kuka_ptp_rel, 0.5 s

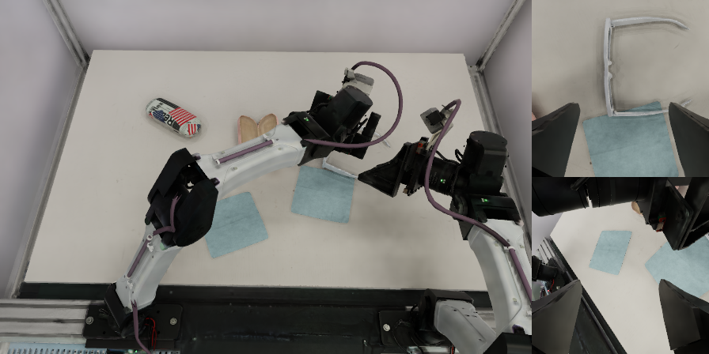R joints -4 54 38 -13 -59 16, 250 -172 217, 53 82 -23, 56 -54 -62, 72. L joints -54 126 111 -23 -21 -16, 392 -131 136, 69 -33 -64, -44 -90 0, 85. Camera -176 17 938, 49 2 -87, 3 -100 -1

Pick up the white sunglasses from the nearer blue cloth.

R: PTP_REL {A1 -0.74, A2 -0.46, A3 1.31, A4 -4.12, A5 -0.95, A6 -4.36}
R: GRIP(73.3)
L: PTP_REL {A1 -0.21, A2 5.02, A3 7.50, A4 -2.67, A5 -0.18, A6 -0.19}
L: GRIP(84.8)
